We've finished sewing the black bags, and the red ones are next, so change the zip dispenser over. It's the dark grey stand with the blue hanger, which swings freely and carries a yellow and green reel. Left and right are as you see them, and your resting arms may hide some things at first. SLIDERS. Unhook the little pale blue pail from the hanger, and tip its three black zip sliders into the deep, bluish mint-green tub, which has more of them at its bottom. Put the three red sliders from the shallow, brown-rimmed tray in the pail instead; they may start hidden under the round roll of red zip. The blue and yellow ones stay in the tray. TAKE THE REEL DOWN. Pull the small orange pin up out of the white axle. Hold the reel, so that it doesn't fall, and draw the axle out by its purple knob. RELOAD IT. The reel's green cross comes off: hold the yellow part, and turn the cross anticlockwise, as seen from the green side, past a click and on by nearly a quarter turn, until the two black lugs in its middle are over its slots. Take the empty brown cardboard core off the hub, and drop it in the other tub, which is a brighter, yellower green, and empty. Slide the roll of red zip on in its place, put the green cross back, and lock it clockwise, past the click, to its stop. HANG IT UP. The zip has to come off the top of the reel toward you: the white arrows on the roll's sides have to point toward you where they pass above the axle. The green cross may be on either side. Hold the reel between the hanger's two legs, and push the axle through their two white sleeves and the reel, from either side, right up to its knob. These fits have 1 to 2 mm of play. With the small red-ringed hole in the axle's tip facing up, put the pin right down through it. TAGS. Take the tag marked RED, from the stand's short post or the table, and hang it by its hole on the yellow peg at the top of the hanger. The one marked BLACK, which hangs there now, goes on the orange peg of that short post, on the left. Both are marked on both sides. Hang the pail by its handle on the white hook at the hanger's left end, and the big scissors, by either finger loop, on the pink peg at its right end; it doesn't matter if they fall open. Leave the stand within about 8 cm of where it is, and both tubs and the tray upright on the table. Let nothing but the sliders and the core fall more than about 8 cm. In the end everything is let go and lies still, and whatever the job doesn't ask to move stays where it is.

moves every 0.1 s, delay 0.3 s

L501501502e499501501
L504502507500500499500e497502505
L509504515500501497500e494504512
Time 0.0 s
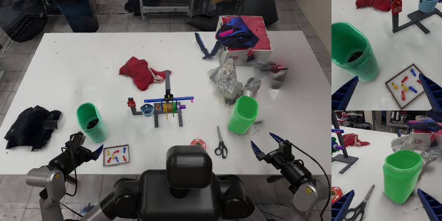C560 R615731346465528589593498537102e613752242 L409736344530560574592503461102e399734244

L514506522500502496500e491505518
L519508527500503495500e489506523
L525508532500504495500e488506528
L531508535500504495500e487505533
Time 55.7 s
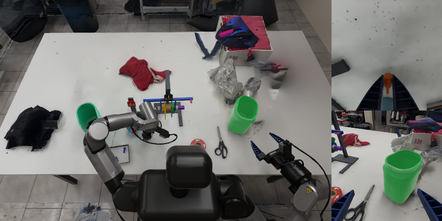C560 R615731346465528589593498537102e613752242 L473786373492600504472502404013e427694337

L500506500
L500505500500500501518
L499502500500500500518
L500501500500500500514
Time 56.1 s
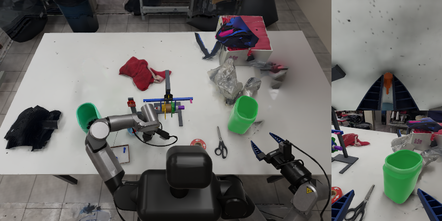C560 R615731346465528589593498537102e613752242 L473790373490599505470502405013e427698339

hold
hold
hold
hold
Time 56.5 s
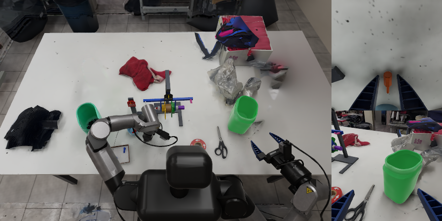C560 R615731346465528589593498537102e613752242 L473791373490599505470501404029e427698339

L500494500
L501489499
L502477500501500500531
L502469500501500500531
L502472501501500499519
L502480502
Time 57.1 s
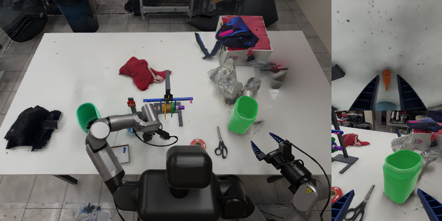C560 R615731346465528589593498537102e613752242 L473788372489599504471501404035e427697338

L501490501
L501495501
L500498500
L500498501
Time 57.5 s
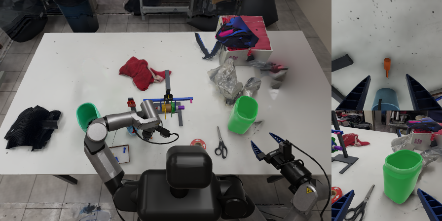C560 R615731346465528589593498537102e613752242 L473780372490599505471502404060e427693336

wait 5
L502501499499501499500e500501501
L507503496498504497500e498505501
L515507492496507493500e495510503
L522510488494510489500e492515503
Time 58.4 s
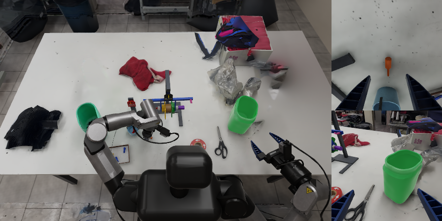C560 R615731346465528589593498537102e613752242 L474779372490599505470502405060e427693336

L528511485492512486500e490519504
L532509483492514482500e488523503
L535506484494515479500e485526502
L536502485495515477500e484528500
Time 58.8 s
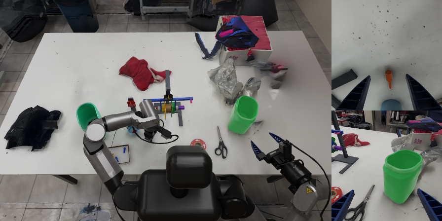C560 R615731346465528589593498537102e613752242 L481781369502600500459501409060e424697337

L537497487497515475500e483530498
L534492492499513474500e482531496
L529487496502511474500e481531493
L525483501505509474500e481530490
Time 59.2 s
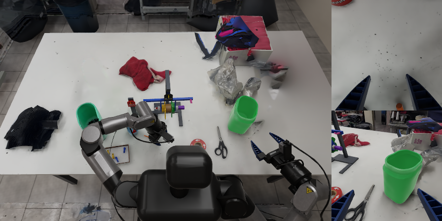C560 R615731346465528589593498537102e613752242 L496782364531594489440511421060e419707337

L519480506507507474500e481528487
L513479511509505476500e482526485
L506479515510502478500e483524484
L501479518511500480500e484521483
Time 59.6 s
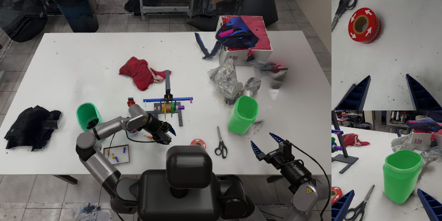C560 R615731346465528589593498537102e613752242 L508775363562577487437540434060e411719334

L496481519511498483500e485518483
L493483519511497486500e487515484
L491486518510496489500e489512485
L491490515508496492500e491510488
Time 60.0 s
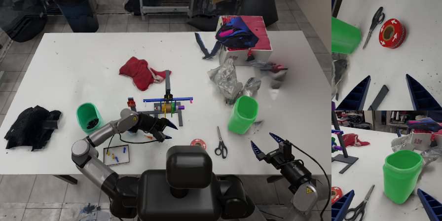C560 R615731346465528589593498537102e613752242 L510766370582557496450568446060e405728328

L492493510506497495500e494507491
L495496505504499497500e496504494
L499499501e499502498
hold
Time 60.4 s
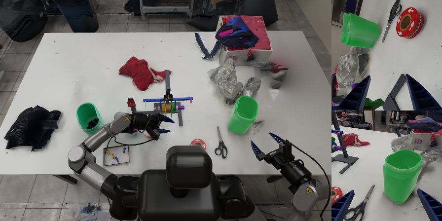C560 R615731346465528589593498537102e613752242 L507760377589545507463581455060e401732322

hold
hold
hold
hold
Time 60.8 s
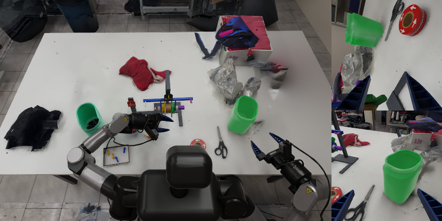C560 R615731346465528589593498537102e613752242 L506759378590543509465583457060e400733321

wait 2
Le500500500
L503500501501499499500e500500500
L506501503502498498500e500500500
L508503503503498498500e501501501
L510502504504498498500e501501502
L513501505506498497500e502502502
L515501506507497496500e502502503
L516502505507496495500e502502502
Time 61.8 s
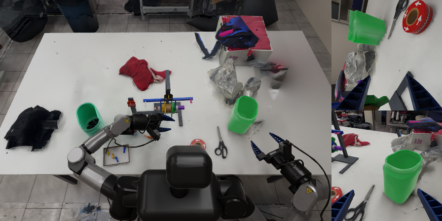C560 R615731346465528589593498537102e613752242 L508759379591540513468585458060e400734321

L516501505508496495500e502502502
L516500504508495495500e503502503
L516499504509495494500e503503503
L515499503509494494500e503503503
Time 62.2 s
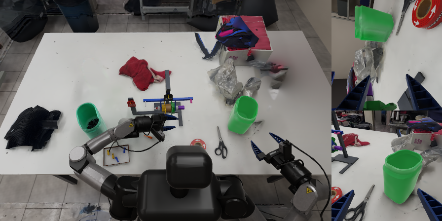C560 R615731346465528589593498537102e613752242 L514759383592532522476591466060e401734322

L512499503508493494500e503503503
L510498501509493494500e503503503
L508498501508492494500e503503503
L505498500508491495500e503502503
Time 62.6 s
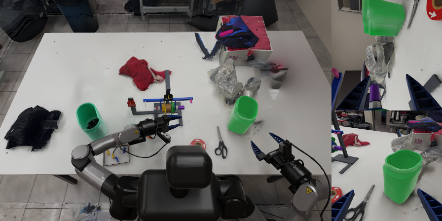C560 R615731346465528589593498537102e613752242 L520759385592521534487596477060e402736323

L502496500509490495500e503502503
L498496499507489495500e503502503
L495497497507489496500e503502503
L492497497506489496500e503503503
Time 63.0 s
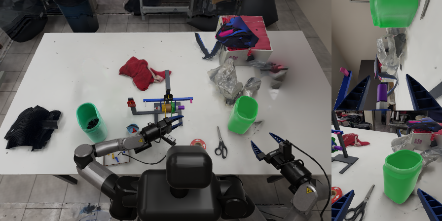C560 R615731346465528589593498537102e613752242 L522757387587508548497599490060e403737324

L489497497506489496500e503503503
L486497497506488497500e503503503
L484498497505488498500e503503502
L482499496503488498500e503502502
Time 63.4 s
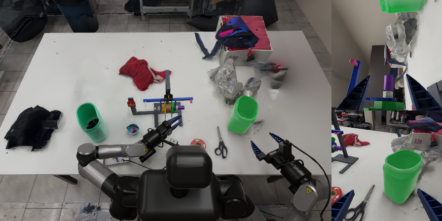C560 R615731346465528589593498537102e613752242 L519755387578496563505600500060e404738325

L480499496503488498500e502502502
L480500495503489499500e502502502
L479500496502489500500e502501502
L479500496501490500500e501500501
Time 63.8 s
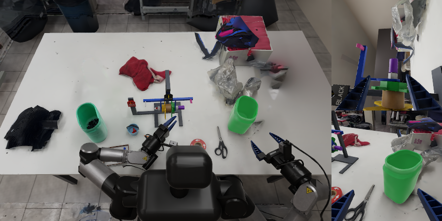C560 R615731346465528589593498537102e613752242 L511754386564489576508599508060e405740326

L481501496500491500500e501501501
L483502496501492501500e502501501
L485501496501493501500e502501502
L488501497500494501500e501500501
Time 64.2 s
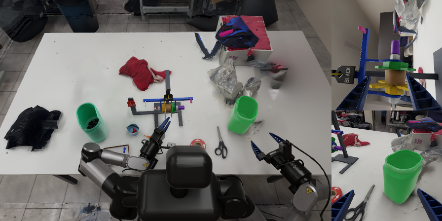C560 R615731346465528589593498537102e613752242 L502753385551486585507599512060e406740326

L492501498500496500500e501500501
L495501499e500499500
Le499499500
hold
